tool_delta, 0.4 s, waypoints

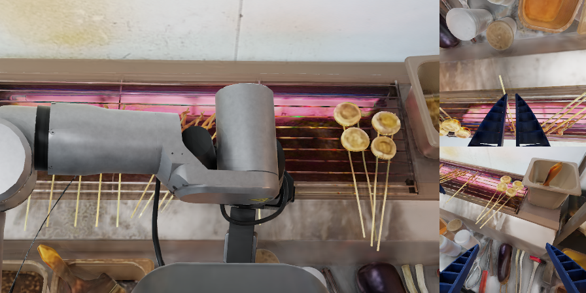R 405 753 229, -33 59 74, 91 1 40, 102. L 75 830 347, 9 98 18, -99 7 9, 12. Camera 1043, 3 88 47, 100 -4 0

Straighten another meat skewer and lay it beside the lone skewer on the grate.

L497609494501500544499
